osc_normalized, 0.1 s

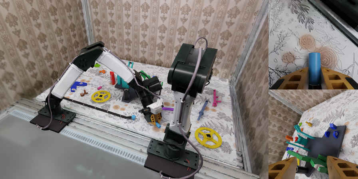R 359 -221 195, 56 77 -30, 37 -56 -74, 40. L 138 -196 13, -41 -59 -69, -80 59 -3, 15. Camera -405 -304 598, 76 31 -58, 38 -92 0

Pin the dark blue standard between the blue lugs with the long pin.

[0.046, 0.011, -0.039, 0.067, 0.069, -0.051, 0.14, 0.000, 0.000, 0.000, 0.000, 0.000, 0.000, 1.00]
